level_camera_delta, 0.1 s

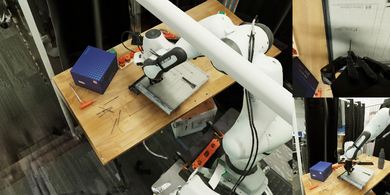R 21 1173 841, 1 100 0, 70 0 -72, 2. Camera 1234, -1 84 54, 100 1 0

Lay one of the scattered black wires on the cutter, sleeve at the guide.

R500500501500499501498
